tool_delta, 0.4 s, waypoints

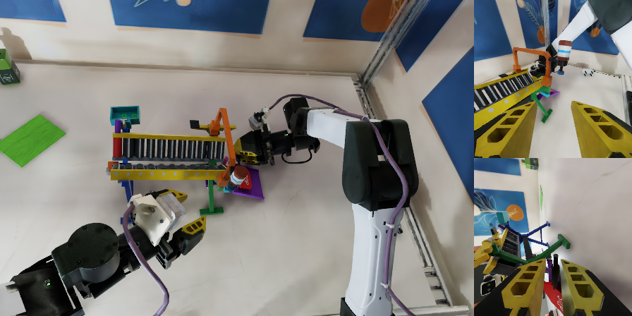R 76 645 426, -94 30 -14, 29 95 6, 18. L -17 512 215, 72 17 67, 68 0 -73, 46. Camera 699, 10 84 54, 99 -12 0

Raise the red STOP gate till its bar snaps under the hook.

R507482481495514500499 L500500500500500501499
